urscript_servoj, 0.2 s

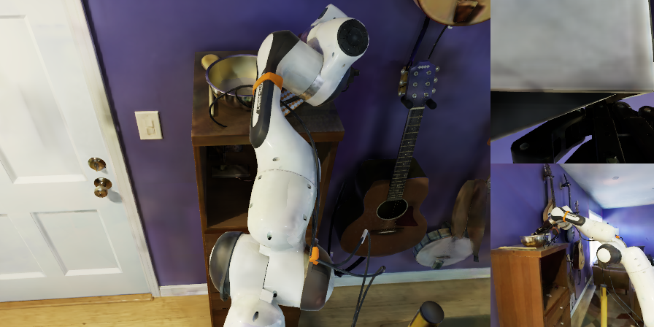R joints -13 26 -5 -49 35 125 -41, 810 -142 687, 83 22 -51, -29 95 -7, 3. Camera -188 0 1212, 73 -2 -69, -1 -100 1
servoj([-0.2288, 0.4536, -0.0888, -0.8514, 0.6103, 2.1814, -0.7186])
rq_move(246)

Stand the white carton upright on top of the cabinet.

servoj([-0.2302, 0.4788, -0.0691, -0.8367, 0.6593, 2.2320, -0.7144])
rq_move(255)
